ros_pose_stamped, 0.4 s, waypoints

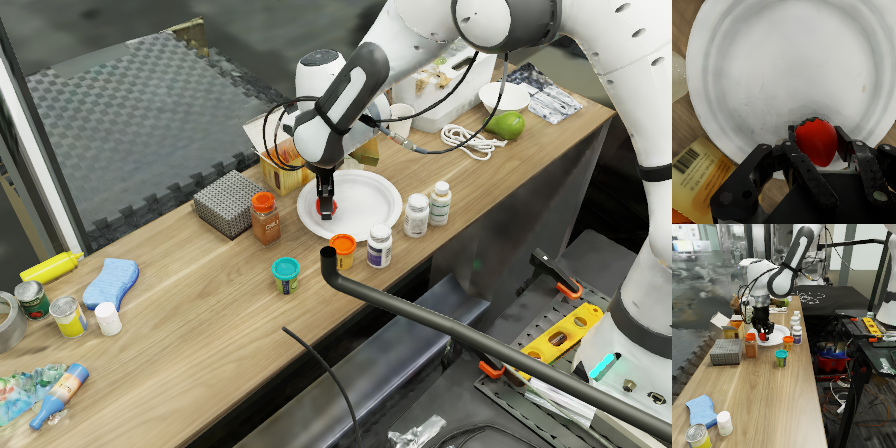R 621 56 26, -3 -1 -100, -76 64 1, 39. Camera -88 680 912, 52 -48 -70, -68 -73 0
pose: {position: {x: 0.6212, y: 0.0563, z: 0.0256}, orientation: {x: 0.421, y: -0.907, z: -0.001, w: 0.015}}
gripper: {position: 0.0393}

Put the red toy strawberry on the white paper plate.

pose: {position: {x: 0.6275, y: 0.0563, z: 0.0223}, orientation: {x: 0.422, y: -0.907, z: 0.000, w: 0.001}}
gripper: {position: 0.0054}
